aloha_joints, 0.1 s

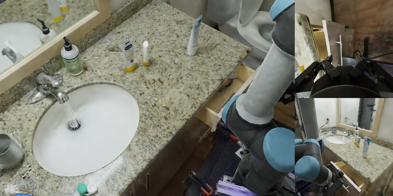R joints -297 -87 144 -129 -64 -24, 101 -338 -36, 52 6 -85, -85 14 -51, 83. Camera 144 503 921, 31 -48 -82, -84 -54 0
[-5.175, -1.519, 2.520, -2.250, -1.122, -0.415, 0.98]

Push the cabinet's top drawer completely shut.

[-5.215, -1.452, 2.523, -2.272, -1.133, -0.481, 0.98]
